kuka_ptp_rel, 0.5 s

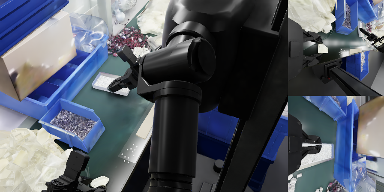R joints 22 -6 19 -122 -9 43 -17, 394 -108 24, 76 8 -64, 10 -99 0, 2. L joints 30 59 0 -93 4 -21 -63, 216 302 18, -5 -68 -73, -100 7 0, 43. Camera -135 698 948, 29 -64 -71, -91 -41 0

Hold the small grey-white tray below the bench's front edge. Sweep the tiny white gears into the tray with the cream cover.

R: PTP_REL {A1 8.65, A2 -19.37, A3 0.14, A4 -14.48, A5 -6.54, A6 0.46, A7 7.45}
R: GRIP(0.0)
L: PTP_REL {A1 4.42, A2 1.20, A3 3.22, A4 -10.69, A5 1.00, A6 8.99, A7 1.92}
L: GRIP(32.2)
